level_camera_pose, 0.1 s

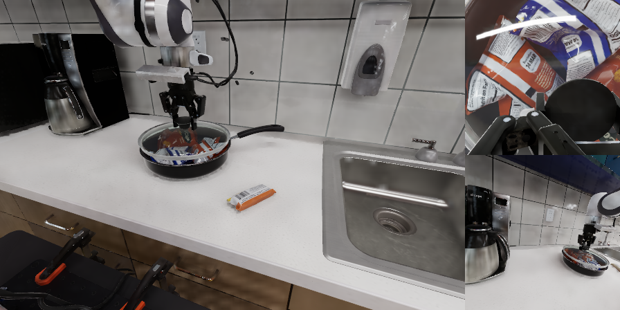R -143 244 647, 0 100 0, -93 0 37, 58. Camera 361, 0 47 88, 100 0 0
R464561412500600500407500537058

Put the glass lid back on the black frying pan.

R464564412500600500407500537018
